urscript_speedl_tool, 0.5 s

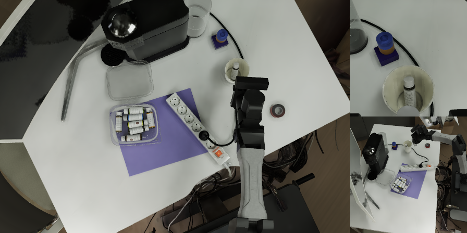R 216 1115 156, 4 62 78, 100 0 -6, 19. Camera 1303, 0 100 6, 100 0 0

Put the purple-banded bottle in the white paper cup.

speedl(in_tool([0.045, 0.002, 0.089, -0.01, -0.07, 0.00]), a=5)
rq_move(255)
